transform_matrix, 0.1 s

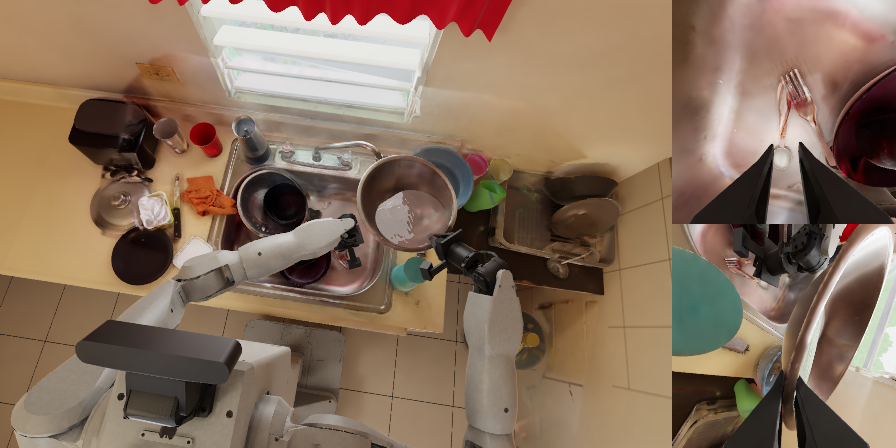R 467 -424 369, 52 50 -70, 55 43 72, 9. L 489 -193 73, -1 -1 -100, -40 92 -1, 27. Camera 198 -197 1304, 28 4 -96, 14 -99 0
right matrix: -0.659 0.545 0.518 0.467 0.751 0.435 0.498 -0.424 0.046 0.717 -0.696 0.369; gripper: 0.009
left matrix: -0.916 -0.401 -0.006 0.489 -0.401 0.916 -0.009 -0.193 0.009 -0.006 -1.000 0.073; gripper: 0.027

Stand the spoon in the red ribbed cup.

right matrix: -0.658 0.545 0.520 0.467 0.752 0.433 0.498 -0.424 0.046 0.718 -0.694 0.369; gripper: 0.000
left matrix: -0.916 -0.401 -0.003 0.489 -0.401 0.916 -0.005 -0.193 0.005 -0.003 -1.000 0.070; gripper: 0.029
